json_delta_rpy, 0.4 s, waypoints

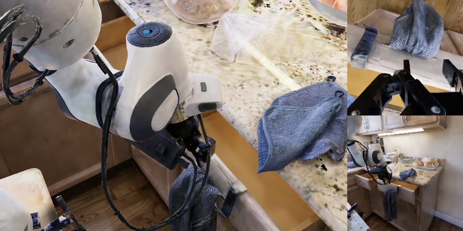R 419 92 -21, 23 -1 -97, -36 93 -10, 50. Camera 114 -431 755, 30 60 -74, 89 -45 0

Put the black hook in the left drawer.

{"arm": {"position": {"x": 17.7, "y": -105.6, "z": 6.5}, "rotation": {"roll": 2.6, "pitch": 9.4, "yaw": -15.3}, "grip": 0.58}}
